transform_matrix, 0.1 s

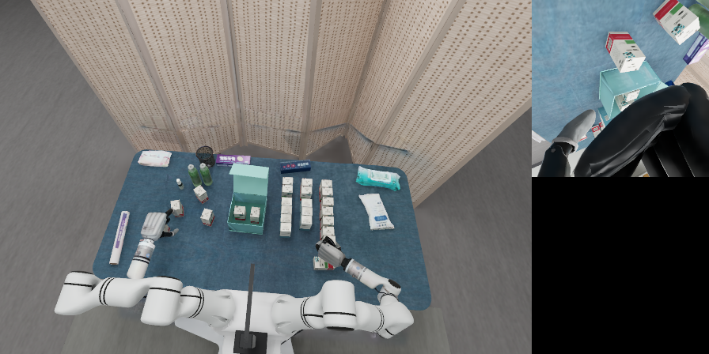R 319 -301 82, 64 -14 -75, 15 99 -6, 44, tips -21 94 126, -32 135 135, -30 88 80, -45 93 66, -61 88 57. L 314 353 212, 40 -59 -70, 90 11 42, 52, tips -4 84 133, 11 132 144, 18 90 83, 33 90 74, 51 91 69. Camera -86 -44 1317, 50 4 -86, 7 -100 0
right matrix: -0.752 0.145 0.643 0.319 0.071 0.988 -0.140 -0.301 -0.655 -0.060 -0.753 0.082; gripper: 0.044; thumb: -0.021 0.094 0.126; index: -0.032 0.135 0.135; middle: -0.030 0.088 0.080; ring: -0.045 0.093 0.066; little: -0.061 0.088 0.057
left matrix: 0.171 0.900 0.401 0.314 0.803 0.109 -0.586 0.353 -0.571 0.422 -0.704 0.212; gripper: 0.052; thumb: -0.004 0.084 0.133; index: 0.011 0.132 0.144; middle: 0.018 0.090 0.083; ring: 0.033 0.090 0.074; little: 0.051 0.091 0.069

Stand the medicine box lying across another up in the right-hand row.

right matrix: -0.753 0.144 0.642 0.320 0.075 0.988 -0.134 -0.300 -0.654 -0.053 -0.755 0.076; gripper: 0.067; index: -0.032 0.136 0.135
left gripper: 0.057; thumb: -0.004 0.085 0.133
